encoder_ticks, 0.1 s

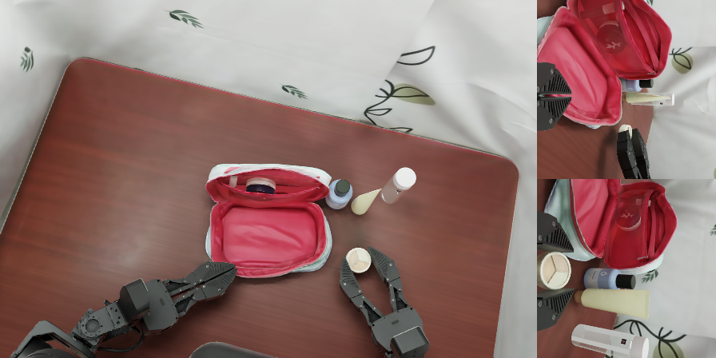R joints 51 -12 -1 -133 1 3 28, 310 -123 48, 76 55 -34, 60 -80 3, 44. L joints 59 23 5 -136 3 -1 -31, 229 100 53, 63 -68 -38, -73 -68 -1, 3. Camera 156 7 1018, 26 7 -96, 25 -97 0
2624,1912,2031,540,2060,2078,2368,44,2719,2313,2102,501,2085,2042,1699,3

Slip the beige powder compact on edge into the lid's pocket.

2570,1902,2048,500,2083,2101,2408,30,2719,2313,2102,501,2085,2042,1699,1
